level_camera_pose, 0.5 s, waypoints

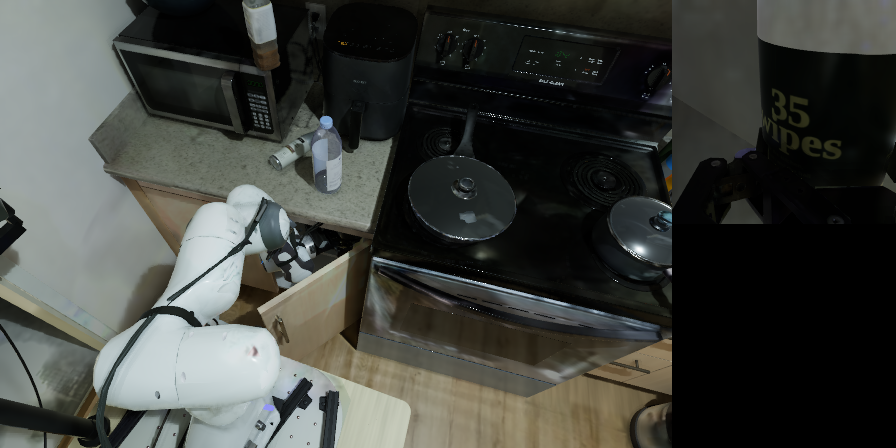R 63 1164 743, 88 15 46, 46 0 -89, 78. Camera 892, 0 83 55, 100 0 0
R516791436588515546546500411078

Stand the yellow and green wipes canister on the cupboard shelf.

R515791435587515546547500412088
